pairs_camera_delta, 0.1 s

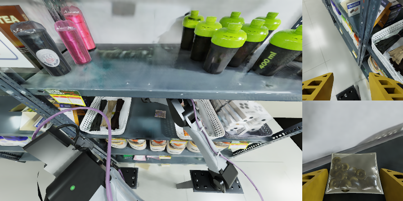R 24 -42 822, 33 -16 93, 92 29 -27, 75. L -290 176 362, -68 17 71, 50 -61 62, 48. Camera 603, -1 -66 -75

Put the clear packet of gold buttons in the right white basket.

R: position x=-6 y=-4 z=-33 rotation rx=-4.9 ry=+2.1 rz=+0.0 grip=-2 | L: position x=+0 y=+0 z=+0 rotation rx=-0.1 ry=+0.1 rz=+0.0 grip=+1
